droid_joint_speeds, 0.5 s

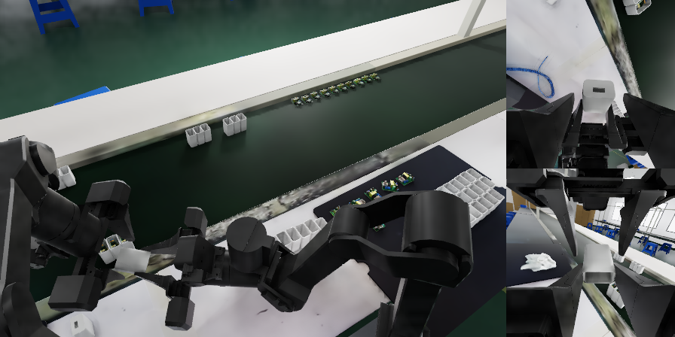R joints 39 101 28 71 -18 -12, 300 114 196, 54 84 -3, 83 -53 20, 33. L joints -1 99 91 -81 19 -58, 316 139 215, 1 -33 -95, 84 -51 19, 60. Camera -14 82 689, 61 -33 -72, -48 -88 0

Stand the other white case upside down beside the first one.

[0.00, 0.01, 0.00, 0.06, 0.00, 0.01, 0.67, 0.00, 0.00, 0.00, 0.00, 0.00, 0.00, 0.66]
